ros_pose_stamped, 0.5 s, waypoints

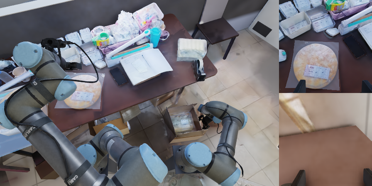R 379 -627 -596, -26 47 -84, -96 -17 20, 87. L 375 339 444, 51 1 -86, 0 -100 -1, 87. Camera -105 16 1074, 47 -1 -88, -3 -100 0
right_pose: {position: {x: 0.3792, y: -0.6273, z: -0.5956}, orientation: {x: -0.718, y: 0.638, z: 0.263, w: 0.093}}
right_gripper: {position: 0.0875}
left_pose: {position: {x: 0.3753, y: 0.3394, z: 0.4436}, orientation: {x: -0.965, y: 0.002, z: -0.263, w: 0.006}}
left_gripper: {position: 0.0873}

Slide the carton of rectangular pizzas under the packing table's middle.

right_pose: {position: {x: 0.3712, y: -0.6099, z: -0.5924}, orientation: {x: -0.703, y: 0.653, z: 0.261, w: 0.105}}
left_pose: {position: {x: 0.3753, y: 0.3395, z: 0.4436}, orientation: {x: -0.965, y: 0.001, z: -0.263, w: 0.006}}
left_gripper: {position: 0.0874}
